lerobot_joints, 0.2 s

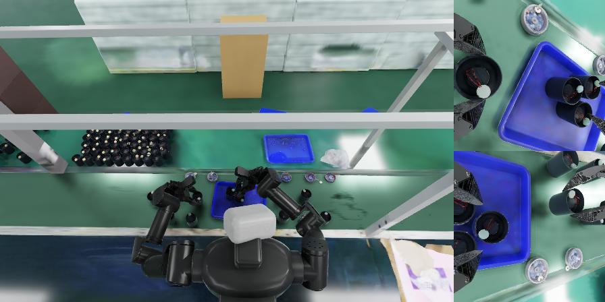R joints -44 -18 50 -93 8 54 66, 487 37 107, 7 56 -83, 99 -11 0, 67. L joints -11 40 -9 -103 -15 38 -78, 449 261 76, 18 -52 -83, -94 -35 2, 62. Camera -143 42 1420, 57 3 -82, 2 -100 -3
{"right_j1.pos": -44.3, "right_j2.pos": -18.2, "right_j3.pos": 49.7, "right_j4.pos": -93.0, "right_j5.pos": 8.5, "right_j6.pos": 53.8, "right_j7.pos": 65.6, "right_grip.pos": 73, "left_j1.pos": -10.7, "left_j2.pos": 40.3, "left_j3.pos": -9.3, "left_j4.pos": -103.1, "left_j5.pos": -14.6, "left_j6.pos": 37.7, "left_j7.pos": -77.9, "left_grip.pos": 67}

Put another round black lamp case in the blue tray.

{"right_j1.pos": -41.0, "right_j2.pos": -27.9, "right_j3.pos": 45.7, "right_j4.pos": -99.3, "right_j5.pos": 6.6, "right_j6.pos": 51.4, "right_j7.pos": 68.3, "right_grip.pos": 73, "left_j1.pos": -12.4, "left_j2.pos": 40.3, "left_j3.pos": -10.4, "left_j4.pos": -115.2, "left_j5.pos": -17.4, "left_j6.pos": 51.4, "left_j7.pos": -80.7, "left_grip.pos": 23}
